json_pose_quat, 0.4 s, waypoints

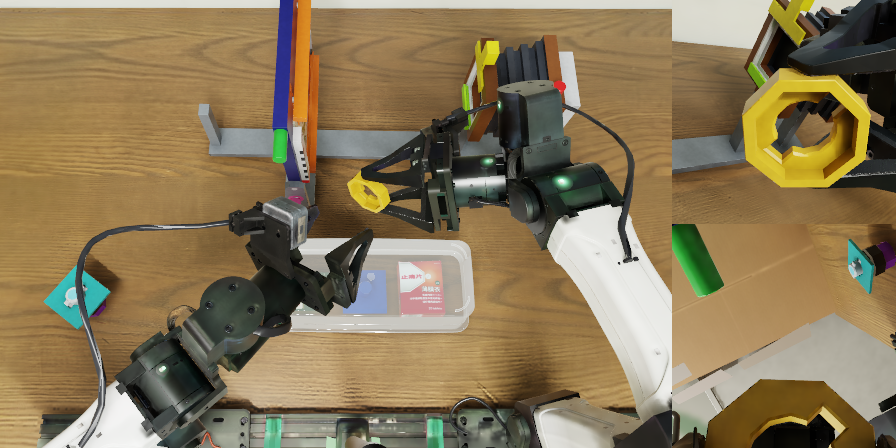R 278 -23 278, 3 96 -29, -38 -26 -89, 50. L 231 25 278, 76 -62 -18, -50 -75 43, 75. Camera 22 31 890, 33 -1 -94, 0 -100 1
{"right": {"position": [0.278, -0.023, 0.278], "rotation": [0.586, -0.787, 0.164, 0.104], "gripper": 0.050}, "left": {"position": [0.231, 0.025, 0.278], "rotation": [0.344, 0.763, -0.087, 0.540], "gripper": 0.075}}

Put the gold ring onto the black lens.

{"right": {"gripper": 0.038}, "left": {"position": [0.253, 0.005, 0.278], "rotation": [0.350, 0.765, -0.093, 0.533], "gripper": 0.074}}
